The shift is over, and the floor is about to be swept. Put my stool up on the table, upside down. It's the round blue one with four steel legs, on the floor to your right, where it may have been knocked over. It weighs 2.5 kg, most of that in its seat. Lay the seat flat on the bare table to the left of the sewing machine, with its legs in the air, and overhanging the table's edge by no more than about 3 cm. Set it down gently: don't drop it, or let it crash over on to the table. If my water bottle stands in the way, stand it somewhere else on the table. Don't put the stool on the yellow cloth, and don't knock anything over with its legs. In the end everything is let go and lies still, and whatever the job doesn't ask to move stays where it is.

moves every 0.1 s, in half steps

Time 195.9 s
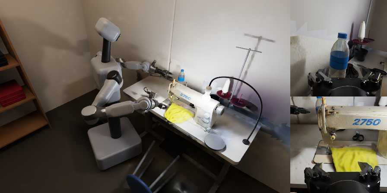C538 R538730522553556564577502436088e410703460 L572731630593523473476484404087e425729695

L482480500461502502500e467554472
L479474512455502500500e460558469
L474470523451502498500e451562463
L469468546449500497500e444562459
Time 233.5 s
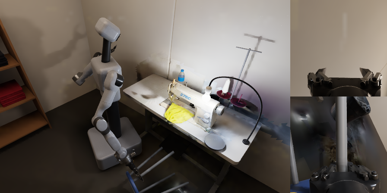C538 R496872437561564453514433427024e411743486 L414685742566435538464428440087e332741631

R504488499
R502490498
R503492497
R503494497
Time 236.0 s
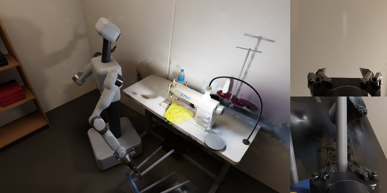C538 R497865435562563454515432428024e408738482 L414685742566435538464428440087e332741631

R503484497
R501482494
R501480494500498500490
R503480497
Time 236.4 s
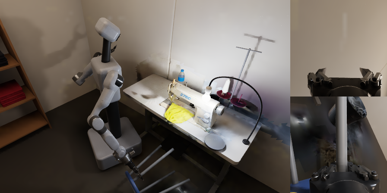C538 R497861434563563455517432428024e406734480 L414685742566435538464428440087e332741631

R501480496502496500490
R501478496
R499476494500496500490
R501476494
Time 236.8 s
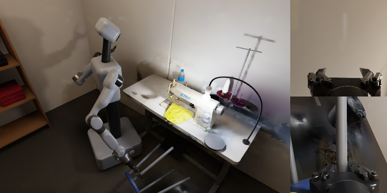C538 R497856433564564456518433428024e405730477 L414685742566435538464428440087e332741631

R502478492500496500490
R501478494
R501476494502496500490
R501476494
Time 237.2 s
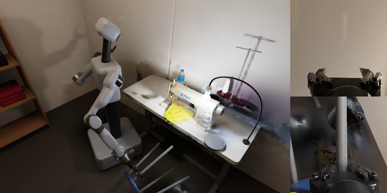C538 R497852431564564458520433429024e403726475 L414685742566435538464428440087e332741631

R501476494500496500490
R499476494
R499478494
R499478494502496500490
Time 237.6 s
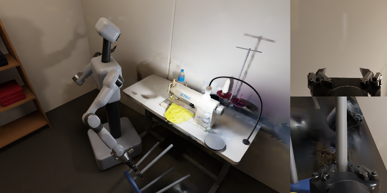C538 R497847430565564459522433429024e402722473 L414685742566435538464428440087e332741631

R499478494
R498476491
R500476492500498500490
R499476494
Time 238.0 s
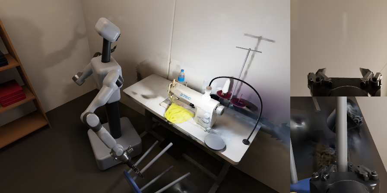C538 R497843429566564461523433430024e401718471 L414685742566435538464428440087e332741631

R498476491500496500490
R498476491
R498478491
R498476491502498498490
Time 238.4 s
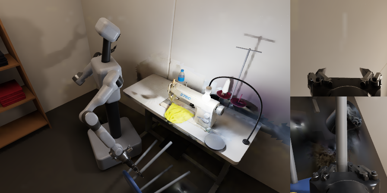C538 R497838427567564462524433430024e400714469 L414685742566435538464428440087e332741631

R497476493
R498476491500498500490
R498476491500498500490
R496476491500498500490
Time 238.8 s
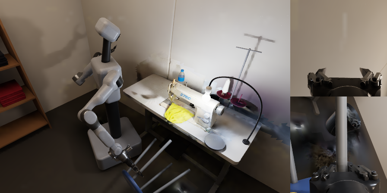C538 R496834426568564463526433431024e399709468 L414685742566435538464428440087e332741631

R496476491500498500490
R496476491
R498476491502498500490
R498474491502496498490
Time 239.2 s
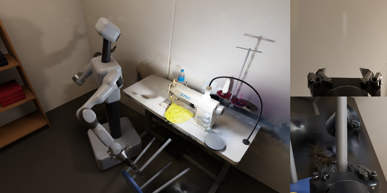C538 R496829425568564465527433431024e398705467 L414685742566435538464428440087e332741631

R498474491
R496476489500498500490
R494476489
R494476489
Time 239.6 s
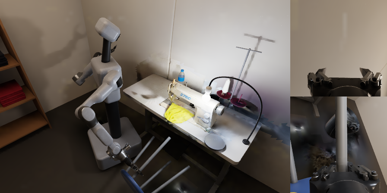C538 R496824424569564466529433432024e397700466 L414685742566435538464428440087e332741631

R496474489500498500490
R496474489
R494474489
R494476489500498498490
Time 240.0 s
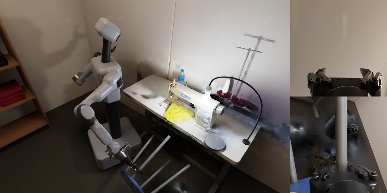C538 R496820422570564467530433432024e397696465 L414685742566435538464428440087e332741631

R494476489
R492476488
R493474486500500500490
R493472486
